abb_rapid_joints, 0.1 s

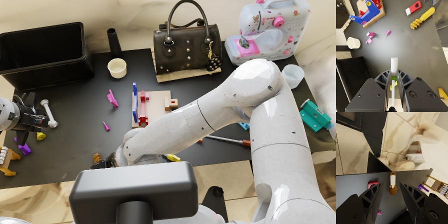R joints -3 -80 -36 -107 -25 9 28, 283 156 48, 12 53 -84, -26 83 49, 34. L joints -64 -28 92 -113 -22 4 -29, 409 326 151, 37 -17 -91, -88 25 -40, 14. Camera 0 -27 856, 51 -4 -86, -7 -100 0
T_ROB_R: MoveAbsJ [-2.7,-79.7,-35.7,-106.6,-24.9,9.1,27.7], vmax, fine, tool0;
T_ROB_R: g_MoveTo 34.1;
T_ROB_L: MoveAbsJ [-64.5,-28.4,91.6,-113.4,-21.7,3.6,-29.4], vmax, fine, tool0;
T_ROB_L: g_MoveTo 13.9;

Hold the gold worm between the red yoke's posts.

T_ROB_R: MoveAbsJ [-3.0,-79.9,-36.0,-106.9,-25.3,9.2,27.4], vmax, fine, tool0;
T_ROB_L: g_MoveTo 0.0;
